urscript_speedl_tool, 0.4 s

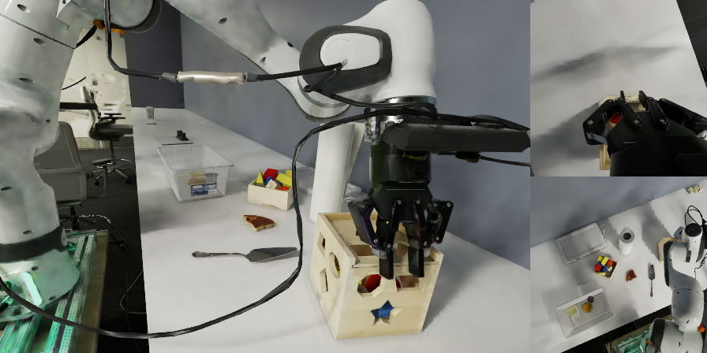R 192 217 298, 4 94 -33, -99 0 -13, 39. Camera 350, 1 31 95, 100 -5 0

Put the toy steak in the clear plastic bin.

speedl(in_tool([0.019, 0.003, -0.041, -0.01, -0.02, -0.02]), a=5)
rq_move(143)
